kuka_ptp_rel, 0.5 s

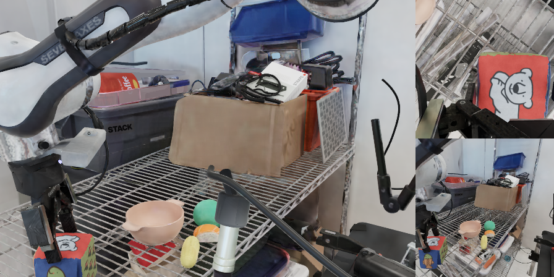R joints 10 64 10 -60 -15 112 -16, 702 177 76, -16 -12 -98, -62 79 0, 88. Camera 148 540 447, 56 -78 -28, -81 -58 0

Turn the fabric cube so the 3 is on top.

PTP_REL {A1 0.13, A2 0.80, A3 -0.08, A4 0.94, A5 0.04, A6 -0.42, A7 -0.03}
GRIP(34.8)
